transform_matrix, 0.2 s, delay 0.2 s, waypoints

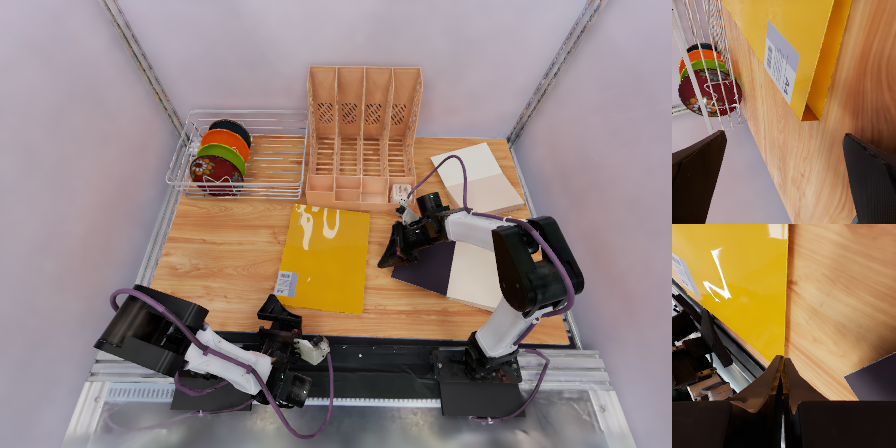R 252 -96 51, 1 74 -68, -4 -68 -74, 0. L 113 174 55, 89 -16 -42, -42 0 -91, 83. Camera -108 14 855, 51 2 -86, 1 -100 -1
right matrix: 0.999 -0.045 0.011 0.252 -0.038 -0.676 0.736 -0.096 -0.025 -0.736 -0.677 0.051; gripper: 0.000
left matrix: -0.144 -0.424 0.894 0.113 -0.988 0.004 -0.157 0.174 0.063 -0.906 -0.419 0.055; gripper: 0.083

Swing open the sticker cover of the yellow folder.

right matrix: 0.999 -0.041 0.018 0.252 -0.041 -0.673 0.738 -0.096 -0.018 -0.738 -0.674 0.051
left matrix: -0.164 -0.347 0.923 0.127 -0.985 0.005 -0.173 0.170 0.056 -0.938 -0.343 0.060
